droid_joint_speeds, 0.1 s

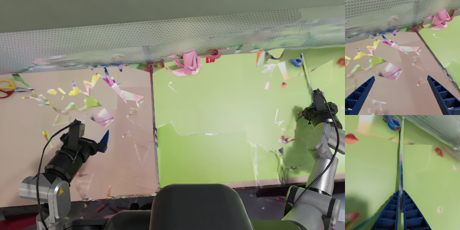R joints -20 -44 -17 -55 135 -34 38, 490 -614 26, 70 -27 -66, 12 -87 48, 6. L joints 21 28 28 -141 -122 -65 -76, 341 317 172, 79 -21 -58, -25 -97 1, 101. Camera 152 0 1023, 28 2 -96, 0 -100 -2

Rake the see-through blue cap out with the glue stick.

[0.09, -0.11, 0.18, 0.03, -0.86, 0.08, -1.05, 1.00, 0.00, 0.00, 0.00, 0.00, 0.00, 0.00, 0.00, 0.00]
